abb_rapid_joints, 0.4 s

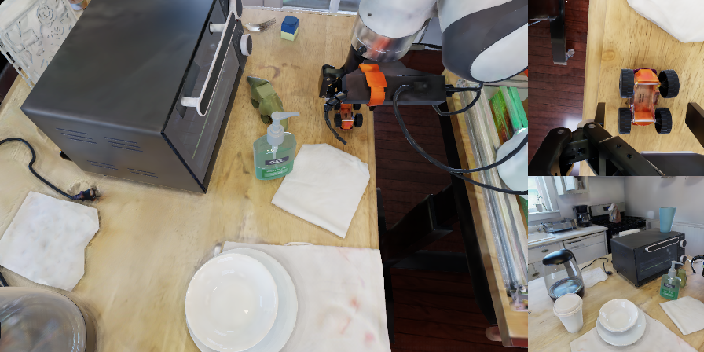R joints -11 -3 -2 -162 -14 159 86, 366 -85 55, 1 -9 -100, 100 6 1, 76. Camera 509 346 574, 2 -46 -89, -100 -7 1
MoveAbsJ [-10.5,-3.0,-2.2,-161.9,-13.7,159.4,86.5], vmax, fine, tool0;
g_MoveTo 76.2;

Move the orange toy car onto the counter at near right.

MoveAbsJ [-11.2,2.9,-2.3,-160.8,-16.0,163.6,88.0], vmax, fine, tool0;
g_MoveTo 35.9;
